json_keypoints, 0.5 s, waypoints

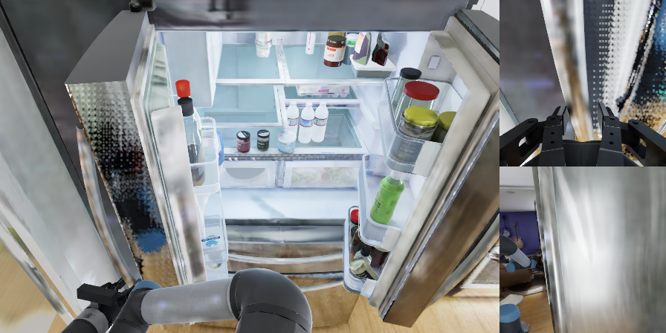R 220 485 265, 88 -19 -43, -21 -98 0, 35. Camera -268 146 1106, 77 0 -64, 0 -100 0
{"arm": {"points": [114.5, 507.7, 316.7, 226.1, 512.1, 264.7, 214.4, 458.0, 264.5]}}

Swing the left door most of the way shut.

{"arm": {"points": [109.4, 467.5, 306.5, 221.0, 471.9, 254.7, 209.5, 418.2, 254.5]}}
